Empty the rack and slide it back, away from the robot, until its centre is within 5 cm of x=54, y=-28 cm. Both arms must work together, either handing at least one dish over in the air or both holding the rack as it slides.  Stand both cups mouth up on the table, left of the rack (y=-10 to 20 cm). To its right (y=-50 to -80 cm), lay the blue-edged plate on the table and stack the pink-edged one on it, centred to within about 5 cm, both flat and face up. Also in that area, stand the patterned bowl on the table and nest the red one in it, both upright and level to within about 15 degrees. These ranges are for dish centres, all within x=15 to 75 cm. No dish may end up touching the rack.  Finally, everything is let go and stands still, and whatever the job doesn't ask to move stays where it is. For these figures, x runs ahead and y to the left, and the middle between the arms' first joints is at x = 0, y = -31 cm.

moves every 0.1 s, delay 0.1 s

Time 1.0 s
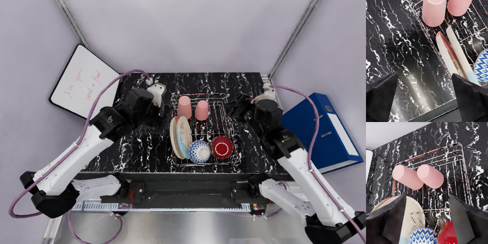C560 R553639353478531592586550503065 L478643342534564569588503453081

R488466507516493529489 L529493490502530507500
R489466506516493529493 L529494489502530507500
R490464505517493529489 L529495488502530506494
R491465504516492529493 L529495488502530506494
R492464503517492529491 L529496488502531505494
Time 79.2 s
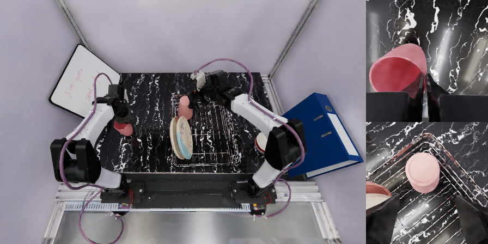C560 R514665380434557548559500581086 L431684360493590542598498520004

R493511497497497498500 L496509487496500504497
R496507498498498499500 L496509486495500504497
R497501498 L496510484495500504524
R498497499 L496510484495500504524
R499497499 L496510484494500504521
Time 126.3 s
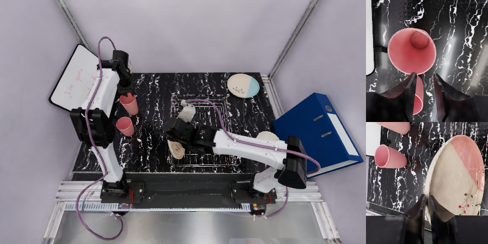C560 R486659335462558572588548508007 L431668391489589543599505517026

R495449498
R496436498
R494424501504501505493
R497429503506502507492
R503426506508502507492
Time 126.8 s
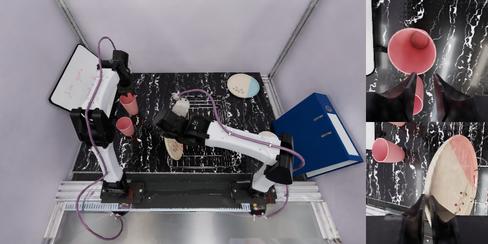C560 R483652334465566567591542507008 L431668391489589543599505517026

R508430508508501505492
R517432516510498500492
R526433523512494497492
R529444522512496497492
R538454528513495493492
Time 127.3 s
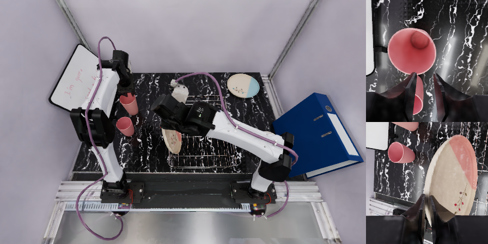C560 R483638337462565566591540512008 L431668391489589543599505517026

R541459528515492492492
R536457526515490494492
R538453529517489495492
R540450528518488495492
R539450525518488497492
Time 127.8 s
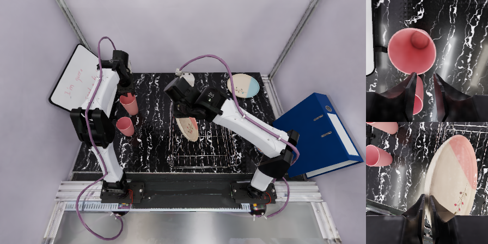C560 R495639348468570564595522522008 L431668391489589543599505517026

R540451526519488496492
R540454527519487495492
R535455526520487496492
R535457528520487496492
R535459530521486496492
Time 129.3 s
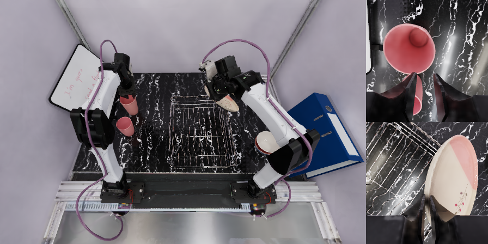C560 R535649374468576557578488561008 L433670390489590542599504516026

R522464532524488496492 L529489495511501500506
R525466537525486495492 L534491491512501500505
R519461533525488497492 L527490495511501500500
R522465537525489496492 L528490497512500500505
R521471538525487495492 L530491497513499501505
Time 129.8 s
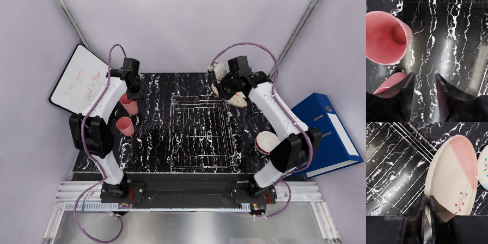C560 R546655380466576555570481569008 L444669386493586550599502511032

R524476541524485494492 L536493492514499501500
R518472538523489495492 L530492495512499501500
R519474540524488495492 L530491496514499500500
R519475540524487494492 L529491498515498500500
R523477543525484494492 L535495493516499500500
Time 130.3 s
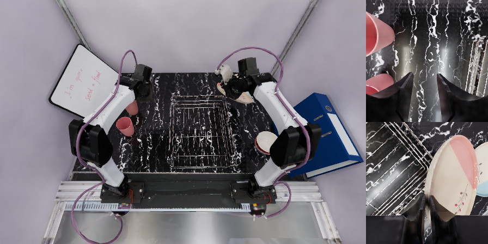C560 R556662386464576553561476576008 L457669382495580559600500508036

R518472539524488495492 L530494496513499500500
R521474540525487495492 L530494497514499499500
R520475540526486494492 L528496499514498499500
R523478544527483494492 L532500495515498500500
R518473542526486495492 L529498496513499500500
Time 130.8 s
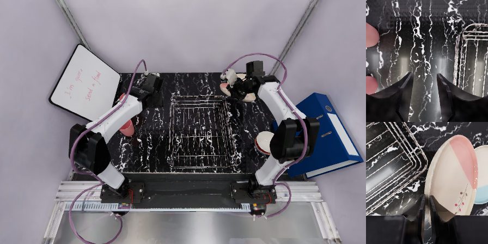C560 R565670391460576551551472582008 L469671378497573568600500505036

R520475542526486494492 L527498497513499499500
R521475542527484494492 L523499499513498499500
R523477544529482494492 L525502497514498500500
R519473542527484495492 L522500497512498500500
R521475542528484494492 L518498499511498499500
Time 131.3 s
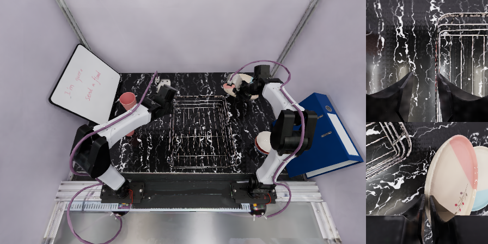C560 R575679398456575550540467586008 L480674374499566575600500501036

R520476542529483494492 L512497502509497499500
R522477545531480495492 L510500501509497500500
R518472543530483495492 L508501500507497500500
R518471541530483495492 L506501499505498501500
R515471538528485495492 L503500501504498500500
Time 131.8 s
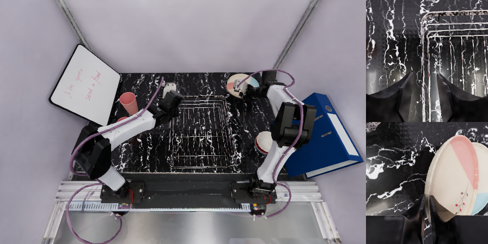C560 R585689403451571550527458587008 L486675373501561579600499499036

R512471536526485496493 L500499502504497501500
R511470536525486497493 L500500502503497501500
R510467534524488497493 L500501501503497501500
R506463531522490498493 L500501501503498501500
R505461529521491498493
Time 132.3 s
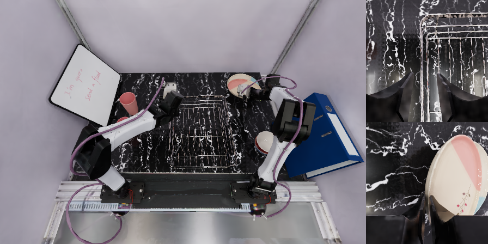C560 R590695407447568551517450585008 L486674374500559581600499500036

R504460529520492498493 L500502500
R504460529520492498493
R505460529520492498493
R505461528520492499493
R505460528520492499493 L500502499
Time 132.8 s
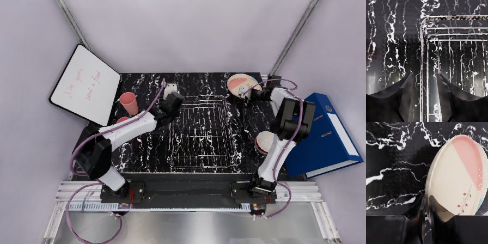C560 R592697409445566551513447584007 L486674374499557582600500502036

R503459527519493499493 L500502499
R501457526518494499493 L500502499
R500456525518495499493
R499455524517495499493
R499455524517495499493
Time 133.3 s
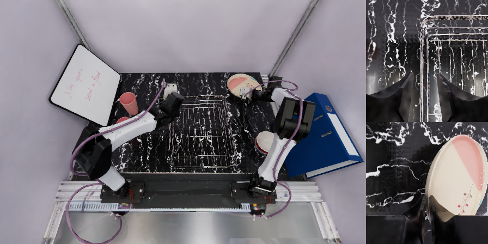C560 R593699410444566551511445583007 L486674374499557582600500502036

R499455524517495499493
R499456524517496499493
R499461520516496499493
R499470515513497499493
R500478509509498499493
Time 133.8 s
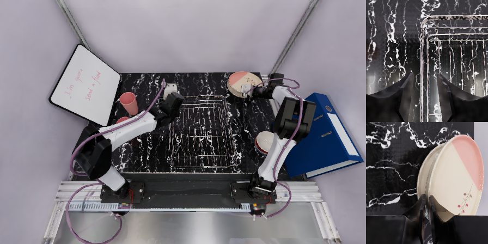C560 R593693414442561554509439579007 L486674374499557582600500502036

R501482505506499499493
R502485503504500499493
R502487502503500499493
R502489501
R501492501
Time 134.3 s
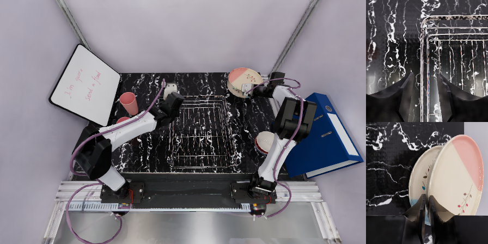C560 R593690416441558556508435576007 L486674374499557582600500502036

R500496500
hold
R500504499
R500505499
R500505499
R500504499
R500504499
R499504499
R500504499
R500504499
R501509502497501500493 L498508501498500501500
R503515506496501501493 L496514502
R504527507493501501493 L494523504498499502500
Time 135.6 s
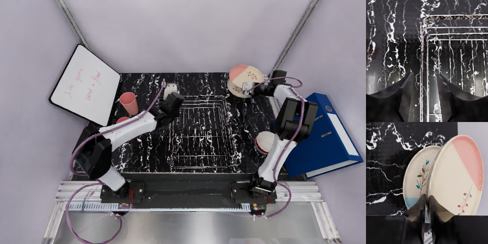C560 R593686417442557558508433574007 L486675374499558581600500501036

R504543506490501502493 L494528507
R501558498488501503493 L498520511
R499565490487501503493 L501511514504499497500
R499558489489501502493 L502499515505499496500
R499549490492501501493 L501493514506499495500
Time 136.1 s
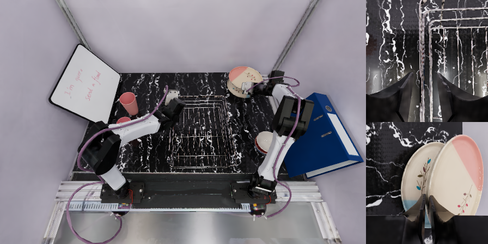C560 R594693420441558556508436576007 L486686373497562579600503501036

R500541494495501501493 L500491512505499496500
R501537495496501500493 L498493511504499497500
R501532496497501500493 L497493510503498498464
R501530495496501500493 L496493509503498499464
R500530493495501500493 L496493509503498499476
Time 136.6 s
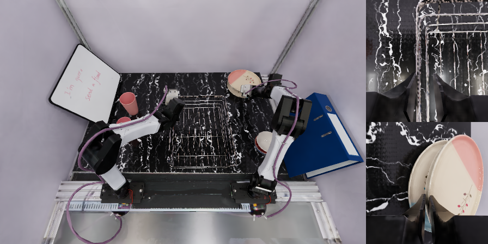C560 R594697420441559556508436576007 L486686374499560580600501501013

R500530493495501501493 L498494507503499499500
R500530492495501501514 L496494511503499499500
R500530492495501501510 L494494515503499499500
R499528489494501501509 L489494526
R498528483490502502500 L486494536
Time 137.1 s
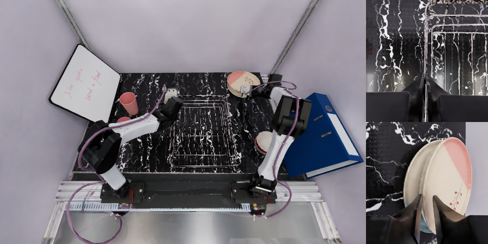C560 R595698421441557558507432573018 L485686376500560580600499501003

R497520479490502502500 L483494545
R497511476491502502500 L481494549
R496513471488503503500 L485494538501500503498
R496504467487504503505 L486494537501501503498
R497492467488504502505 L487494537501502503498
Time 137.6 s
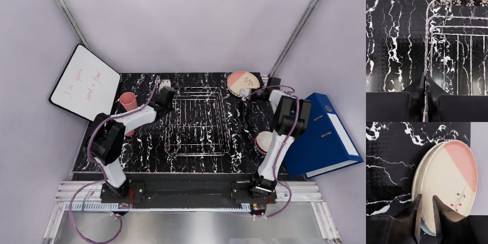C560 R594700419440556558505431572018 L479686391499559581600497504003

R497491469489504502500 L489494533501502503498
R497484469488504503507 L485494536501501503498
R496482467485504503507 L483494538501501503498
R496490467483504504505 L486495533500502503498
R495486464483504504530 L484495534500501503498
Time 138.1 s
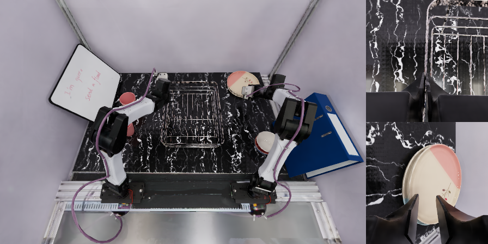C560 R594689416441554560504428569028 L474686404500558581600496503003

R495480464483504504530 L484495533500501503498
R496478464484504504521 L486495532500501504498
R496476464484504504527 L483495536500501504498
R496479464484504503526 L480495539500501504498
R496491466484504504519 L483495532500501503498
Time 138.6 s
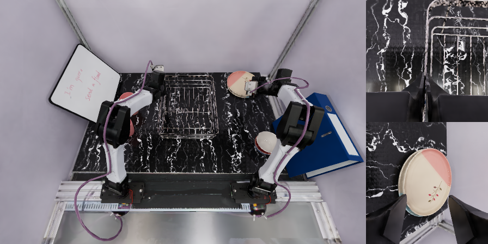C560 R593676412441554560505428569073 L469686417500558581600496502002

R496503469483504504505 L481496534499500503498
R497511472483504504500 L480496535499500503498
R497515475483504504500 L485496530499501503498
R498516476483504504500 L483496531499501503498
R498515478484504503500 L482496530499501504498
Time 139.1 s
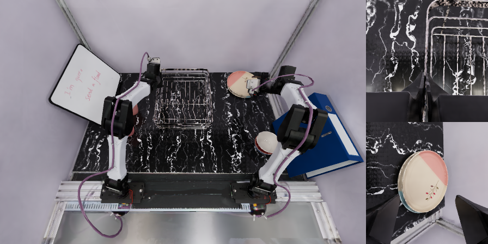C560 R592671409441554560505428570086 L463686430500558582600496503002

R498514478485504503500 L485496528499501504498
R499513479485504503500 L486496522499500503498
R499512480486504503500 L489497510499500503498
R500511482487504502500 L493497504498501503498
R500510485489503502500 L495497500499501503534
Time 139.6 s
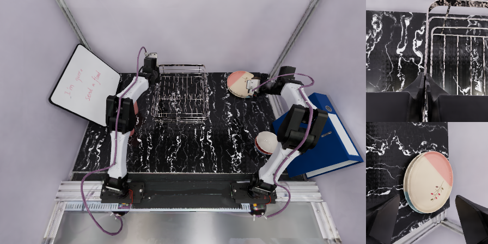C560 R592672407440556557506432573086 L459686439500557582600496503002

R500509488491503501500 L496497500499501503534
R500508491494502501500 L496497500499500503529
R500506494496501500500 L498497499
R500504497 L500496500
R499503498 L501496500
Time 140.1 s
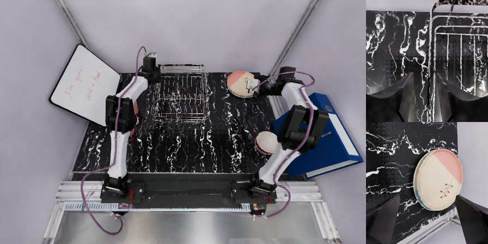C560 R592674404441560554509438578086 L458686439499558581600499502035

R499502500 L501498500
L502495498
L502491496
L502476491
L503461487
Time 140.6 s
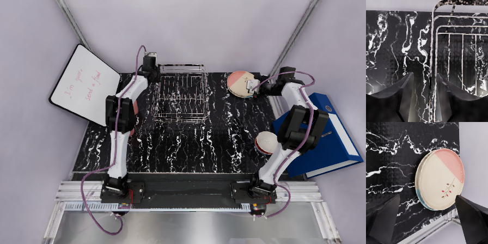C560 R592674403441561554509439579086 L457685439498559580600500503035

L503459488
L504445484504501499522
L503434482506500498522
L503428480506500498516
L504435482506500498500
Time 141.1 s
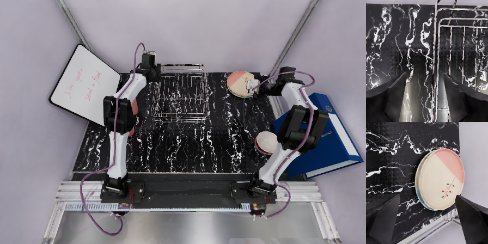C560 R592674403441561554509439579086 L456680435497563578600501503057

L506445482505501498523
L507456482504501498524
L508463482503501498517
L508464483503501498500
L508466484503501498500
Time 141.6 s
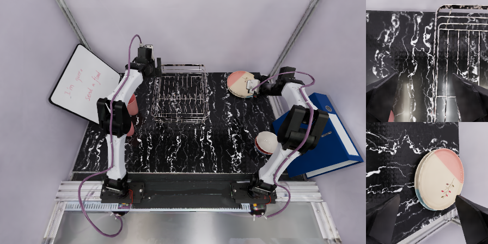C560 R592674403442560554509438578086 L455668431497561579600501503081

L508467485504501498500
L507468487504501498500
L507468487504500498506
L507469486504500498506
L508471487504500498505
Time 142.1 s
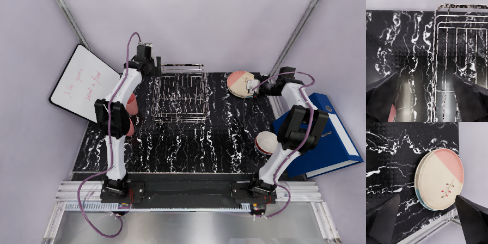C560 R592674403442560554509438578086 L455665428497561579600501503083

L508471489504501498500
L507474490504501497500
L507476491504501497500
L507476492504501497500
L507476492504501497500
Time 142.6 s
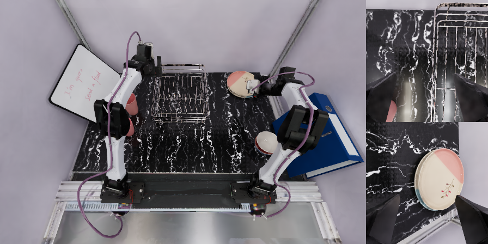C560 R592674403442560554509438578086 L456663427497562579600502503086

L507478493504501497500
L506486495503500498500
L504498497
L502510500
L500514502
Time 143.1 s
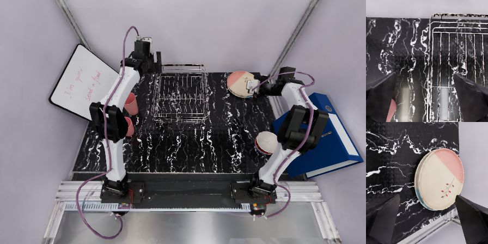C560 R592674403442560554509438578086 L457654425499557582600500502086

L499510503
L499507504
L499506504
L500506504
L499506504
L499506504
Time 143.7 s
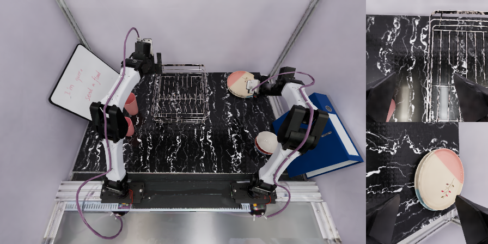C560 R592674403442560554509438578086 L458656425498558582600499502086

L499506503
L499503502
L499498501
L499496500
L499496500
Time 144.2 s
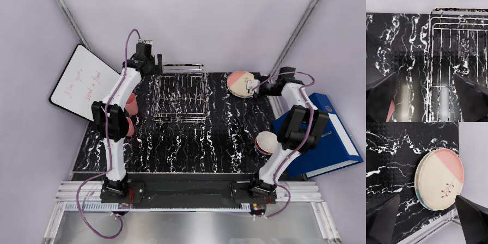C560 R592674403442560554509438578086 L458658425498559581600500503086

L499496500
L499496500
L500496500
L500496500
L500496500
L500497500
L499497500
L500496500
L500497500
L500497500
L500497500
L500497500
L500498499
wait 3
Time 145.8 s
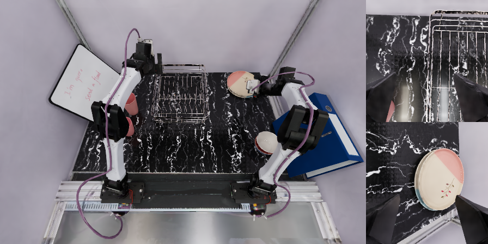C560 R592674403442560554509438578086 L458657426498558581600500503086

done
